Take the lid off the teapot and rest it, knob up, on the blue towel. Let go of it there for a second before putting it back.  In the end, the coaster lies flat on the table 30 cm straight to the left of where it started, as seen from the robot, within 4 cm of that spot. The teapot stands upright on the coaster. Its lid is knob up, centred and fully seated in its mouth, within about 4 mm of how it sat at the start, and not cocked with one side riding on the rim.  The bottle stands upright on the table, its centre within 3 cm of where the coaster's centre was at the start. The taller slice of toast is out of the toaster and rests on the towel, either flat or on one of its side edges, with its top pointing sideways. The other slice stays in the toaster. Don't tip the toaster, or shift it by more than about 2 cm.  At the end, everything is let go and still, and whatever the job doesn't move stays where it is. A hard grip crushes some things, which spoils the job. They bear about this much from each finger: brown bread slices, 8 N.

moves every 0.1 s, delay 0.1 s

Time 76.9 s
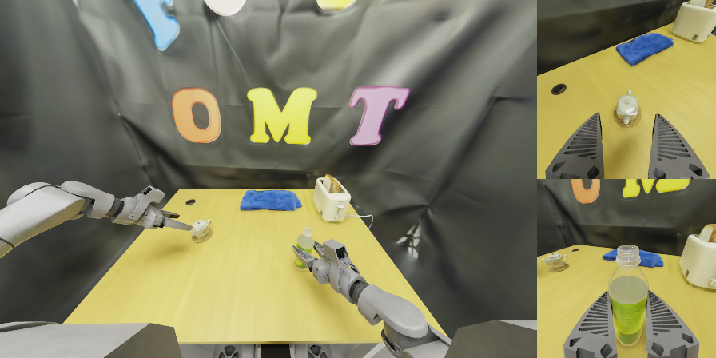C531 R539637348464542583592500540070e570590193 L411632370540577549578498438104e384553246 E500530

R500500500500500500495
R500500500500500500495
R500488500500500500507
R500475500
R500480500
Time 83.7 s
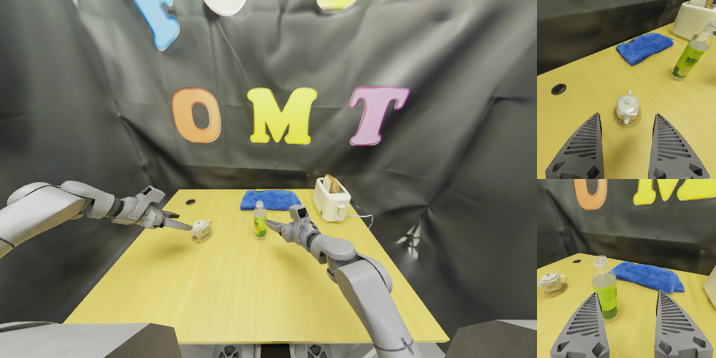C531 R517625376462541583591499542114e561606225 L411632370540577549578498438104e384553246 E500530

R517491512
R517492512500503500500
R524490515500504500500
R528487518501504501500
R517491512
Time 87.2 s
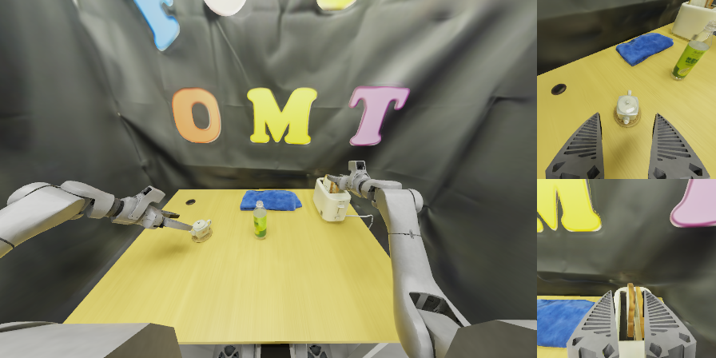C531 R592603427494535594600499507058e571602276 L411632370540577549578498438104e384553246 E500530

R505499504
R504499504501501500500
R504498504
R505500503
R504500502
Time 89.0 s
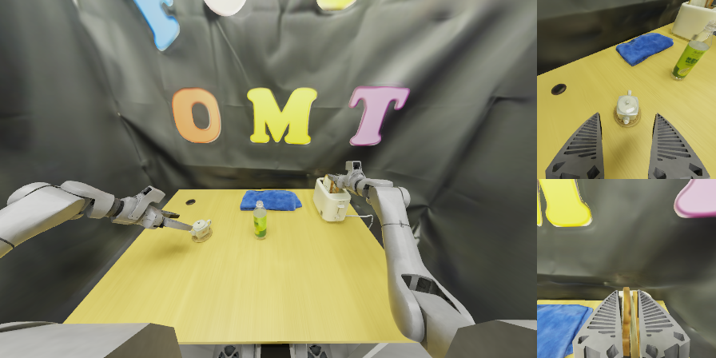C531 R594608438493534594600500507035e572598283 L411632370540577549578498438104e384553246 E500530

R498506507
R499506505
R499506504
R499505504
R498505504
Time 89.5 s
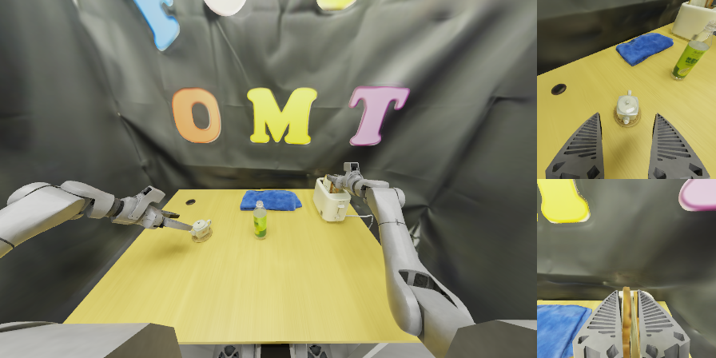C531 R594611441493534594600500507035e572597284 L411632370540577549578498438104e384553246 E500530

R498505504
R498505503
R498503502
R498501501
hold
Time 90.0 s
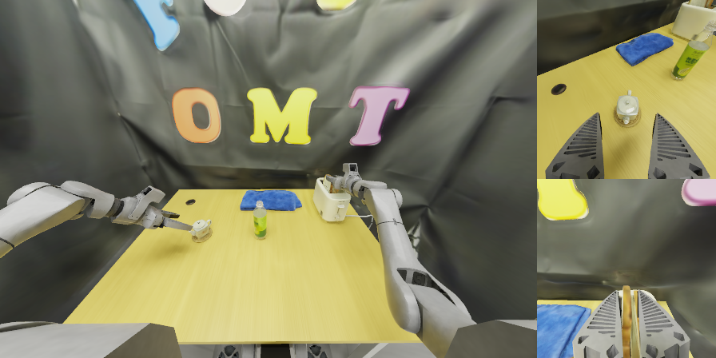C531 R594612443493534594600500507035e572597285 L411632370540577549578498438104e384553246 E500530

hold
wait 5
R500500500500500500474
R500500500500500500474
R500500500500500500489
hold
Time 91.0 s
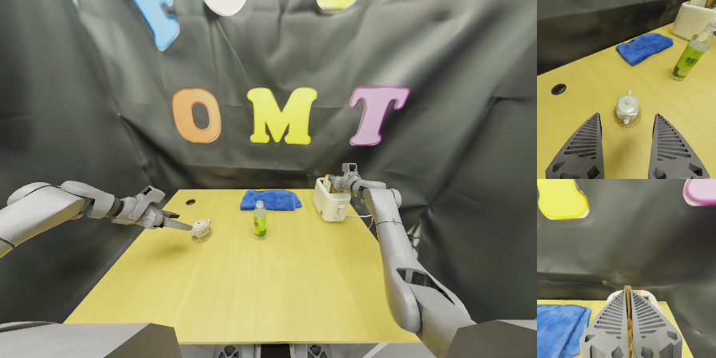C531 R593612443493534594600500507007e571597285 L411632370540577549578498438104e384553246 E500530

hold
hold
R500486500
R500471500
R501461500
R501460500
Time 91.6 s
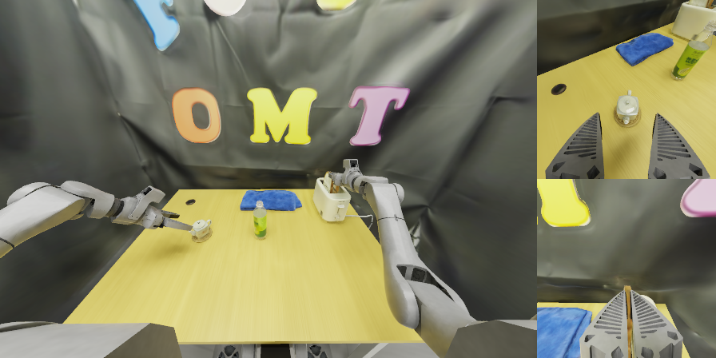C531 R593606443493534594600500507007e572596287 L411632370540577549578498438104e384553246 E500530

R500460500
R499460501
R499475501
R499490500
hold
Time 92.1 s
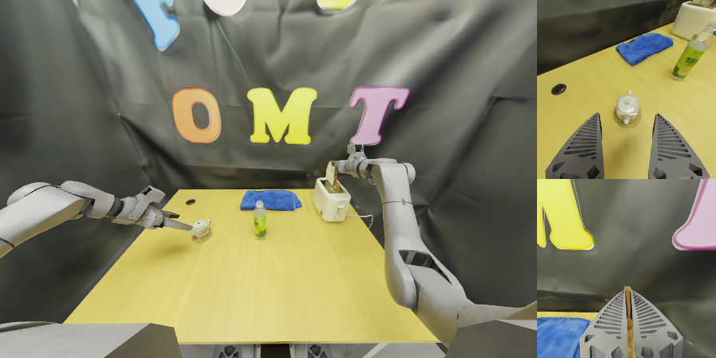C531 R594590443494534594600500507007e573592293 L411632370540577549578498438104e384553246 E500530

hold
hold
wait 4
R485502502500501502500
R471504503500502504500
R474503503500501504500
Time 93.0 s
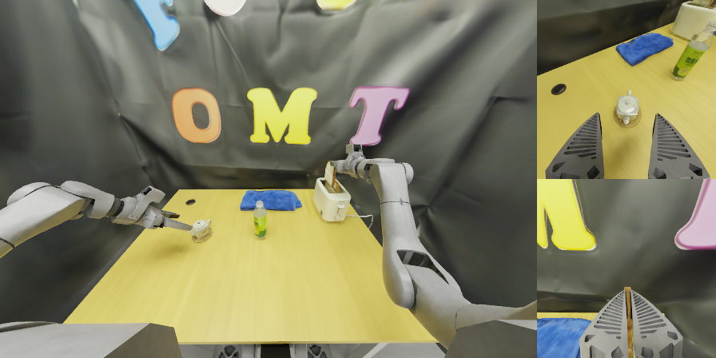C531 R590590443494534594600501506007e571592293 L411632370540577549578498438104e384553246 E500530

R474504503500501504500
R469504504500502505500
R462504504500502506500
R476502503500502504500
R475503503500502504500
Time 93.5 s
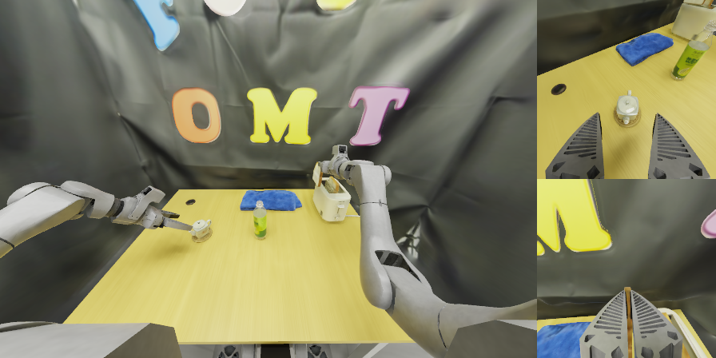C531 R575592445493534594599510504007e559592292 L411632370540577549578498438104e384553246 E500530

R470504505501502505500
R462505506501502506500
R475506503500502504500
R475510502500501504500
R472514503500502505500
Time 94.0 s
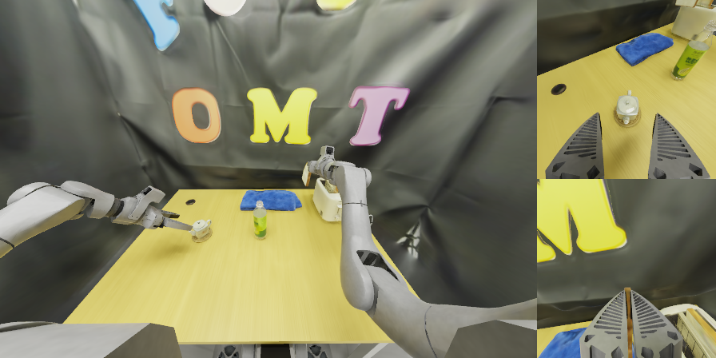C531 R562594447494532594599517501007e548590291 L411632370540577549578498438104e384553246 E500530

R465516504500503506500
R476511502500502504500e495502494
R476514502500501505500e500504494
R480520503499503505500
R469523503499503506500
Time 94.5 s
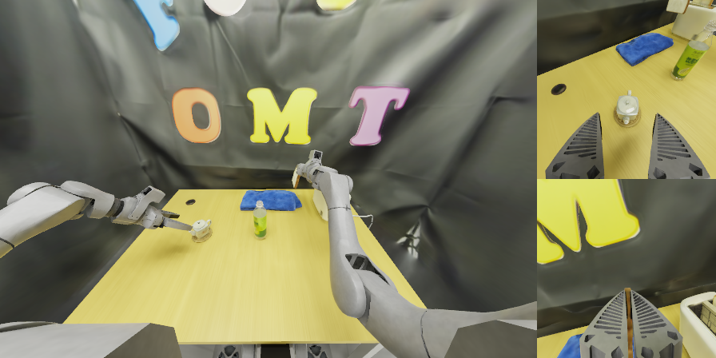C531 R548599448494531595597526497007e543590288 L411632370540577549578498438104e384553246 E500530

R476514502500501505500
R478516502500501505500e502504495
R476521503500503506500e503505495
R477528503500504505500
R485519502500502504500
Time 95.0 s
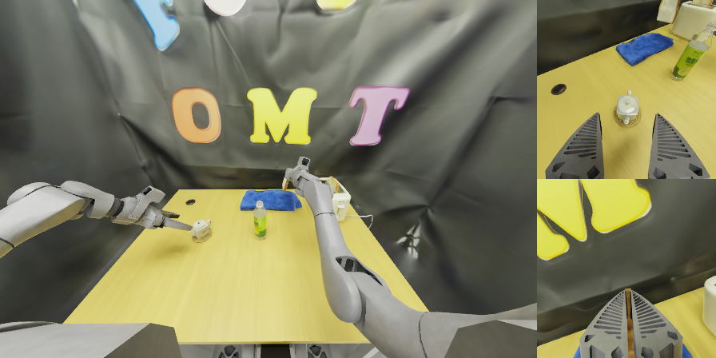C531 R535607450494531595593535494007e539590286 L411632370540577549578498438104e384553246 E500530

R481518502500502505500
R476521503500503506500e500500501
R471524504500503507500e501499503
R484526505500503504500
R485529504500502504500
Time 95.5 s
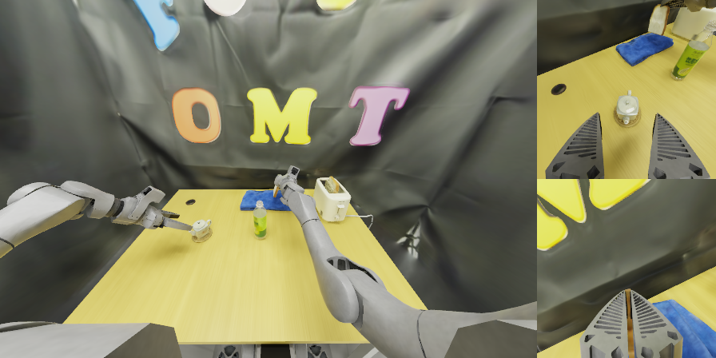C531 R523619451495531595589544490007e537589285 L411632370540577549578498438104e384553246 E500530

R488517503
R499515502501501504500e510503503
R507519502501501507500e514506503
R521521501501502511500
R520514500501501517500
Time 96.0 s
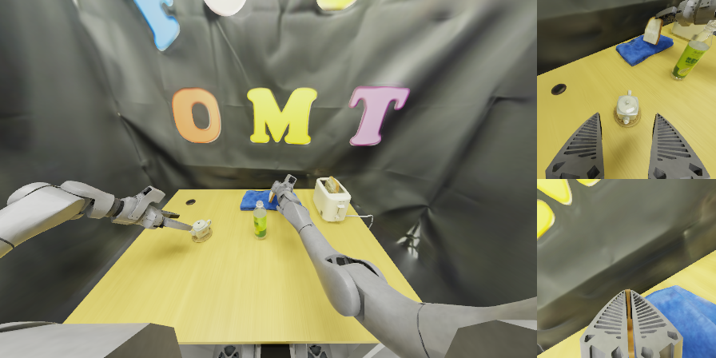C531 R520629452493529595584553490007e539589287 L411632370540577549578498438104e384553246 E500530

R519516498500501519500
R518518497500501518500
R515520496500501518500e513506500
R515521496500501518500e514505502
R517520497500502516500
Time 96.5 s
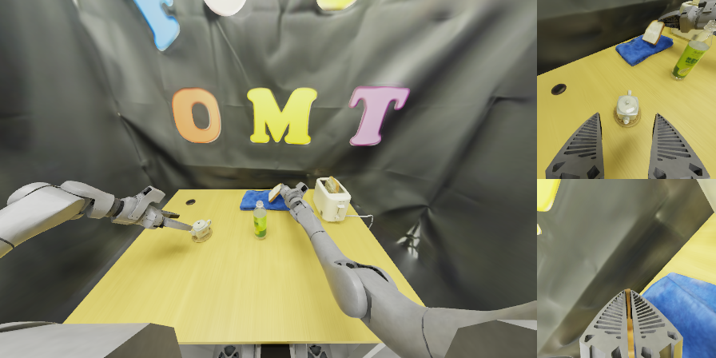C531 R527635452484524596561579491007e544590288 L411632370540577549578498438104e384553246 E500530

R514517498500502514500
R509512499500501511500
R505506501500501506500
R504505501500501505500
R504504500501501506500
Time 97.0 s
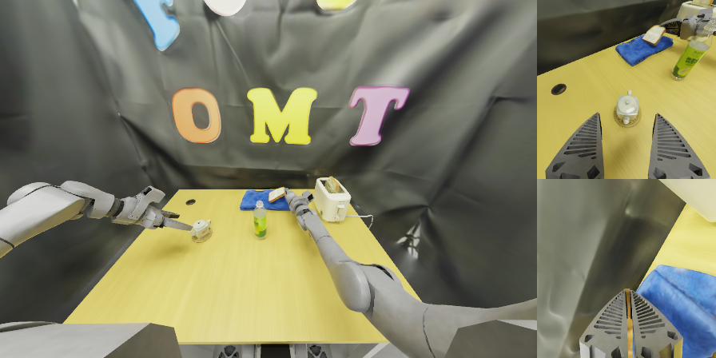C531 R531641451481521596544589490007e546590290 L411632370540577549578498438104e384553246 E500530

R505505500501501506500e506500504
R505505501500501505500e507499504
R509505501500501504500
R506503501500501504500
R505504501500500504500
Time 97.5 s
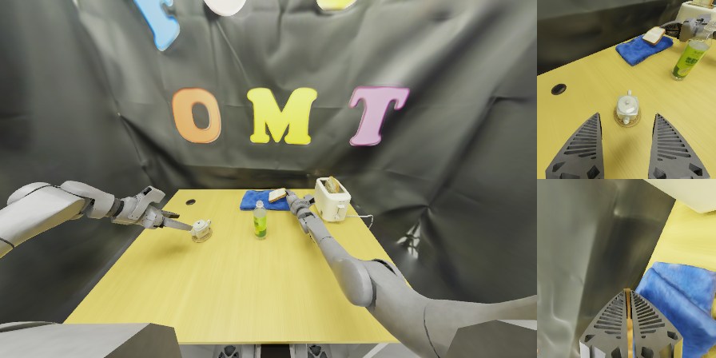C531 R532644451480518596535593490007e548589292 L411632370540577549578498438104e384553246 E500530

R502503501
R502501500
hold
R501502500
R501505498
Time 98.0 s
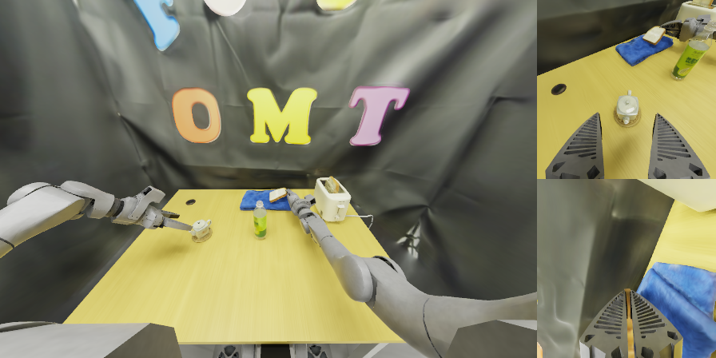C531 R533643451479517596532594491007e549588293 L411632370540577549578498438104e384553246 E500530

R502502499
hold
R501504499
R500503499
hold
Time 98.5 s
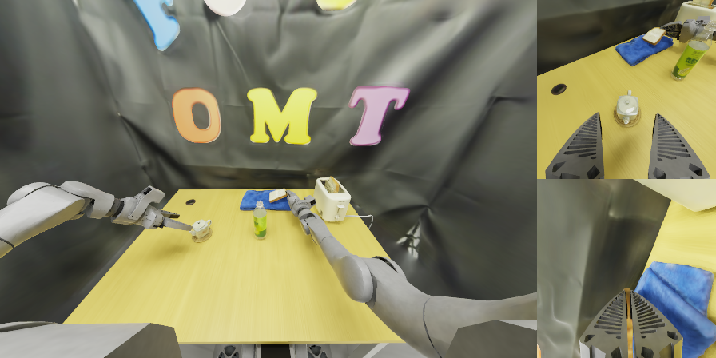C531 R533645451479518596532594490007e549588293 L411632370540577549578498438104e384553246 E500530

R501498501
hold
hold
R500499501500501500521
R500499501500501500521
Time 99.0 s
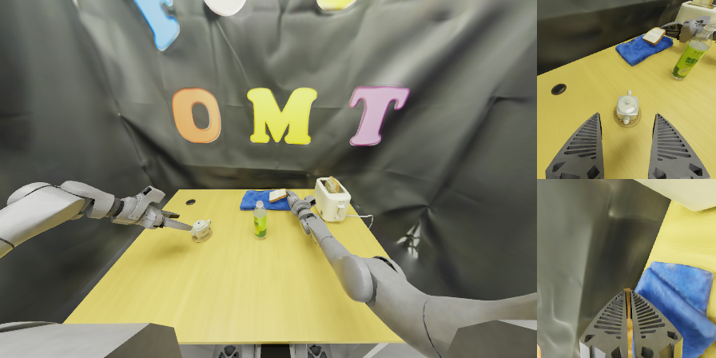C531 R533645451479517596532594490012e549588293 L411632370540577549578498438104e384553246 E500530

R499499500500500500512
hold
hold
R499502499
hold
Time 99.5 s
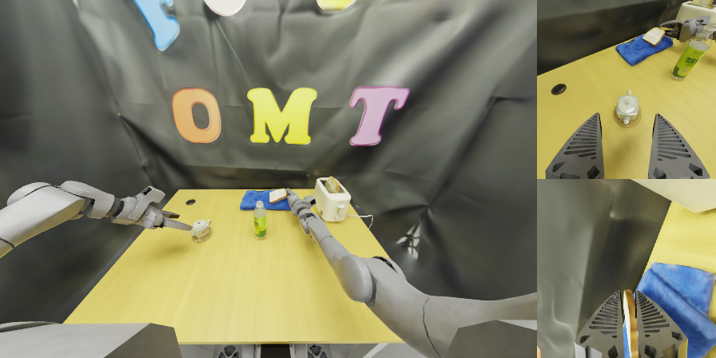C531 R533644451480517596532594490027e549589292 L411632370540577549578498438104e384553246 E500530

R508500493
R517498486
R521492479
R520484475
R513473474
R507467474
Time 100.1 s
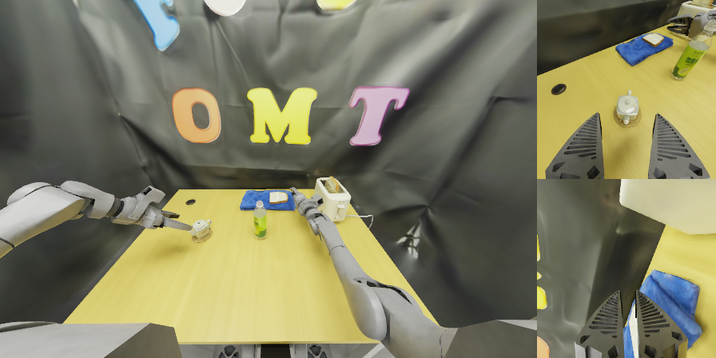C531 R541637444480517596532594490027e552597281 L411632370540577549578498438104e384553246 E500530

R503467478
R503471481
R501485489
R500497495
R499502498
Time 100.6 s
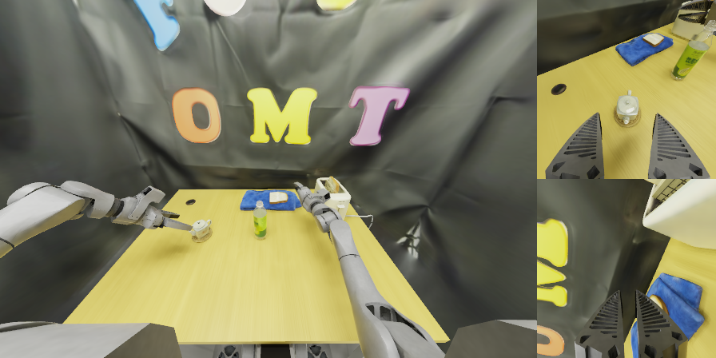C531 R543624436480517596532594490027e552602270 L411632370540577549578498438104e384553246 E500530

hold
hold
hold
hold
hold
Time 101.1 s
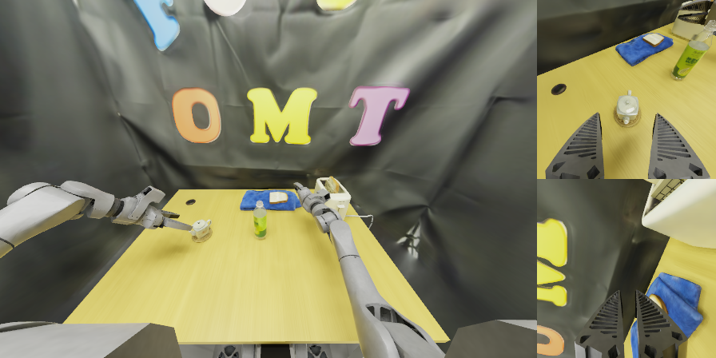C531 R543624436480517596532594490027e552602270 L411632370540577549578498438104e384553246 E500530

hold
hold
hold
hold
hold
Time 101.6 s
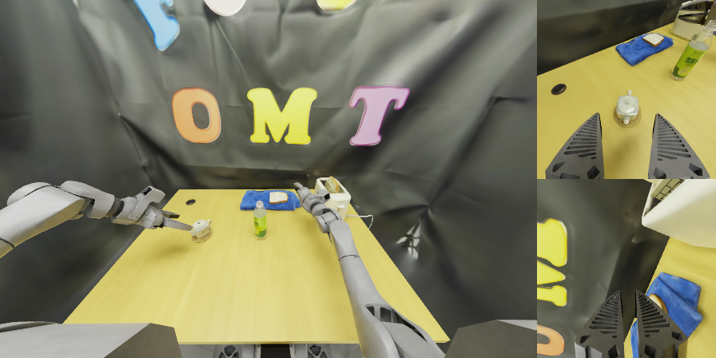C531 R543624436480517596532594490027e552602270 L411632370540577549578498438104e384553246 E500530

hold
hold
hold
hold
hold
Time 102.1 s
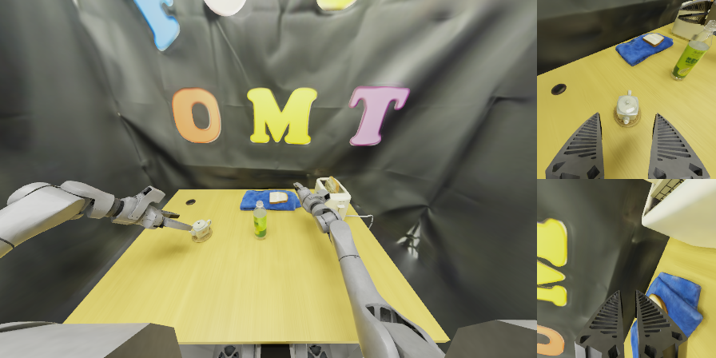C531 R543624436480517596532594490027e552602270 L411632370540577549578498438104e384553246 E500530

done
